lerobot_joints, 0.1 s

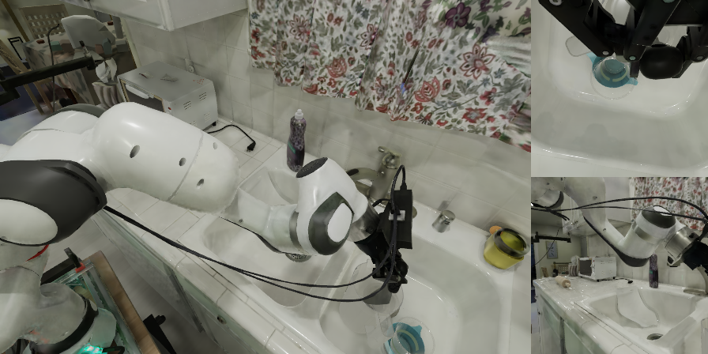R joints -30 29 -11 -100 -54 161 -102, 603 -519 105, 26 -66 -71, 93 37 0, 35. Camera 187 -490 687, 51 50 -70, 70 -72 0
{"j1.pos": -29.5, "j2.pos": 28.6, "j3.pos": -11.4, "j4.pos": -100.1, "j5.pos": -53.9, "j6.pos": 160.9, "j7.pos": -102.5, "grip.pos": 39}

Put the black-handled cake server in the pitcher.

{"j1.pos": -26.4, "j2.pos": 32.6, "j3.pos": -15.7, "j4.pos": -100.0, "j5.pos": -60.2, "j6.pos": 164.4, "j7.pos": -93.4, "grip.pos": 0}
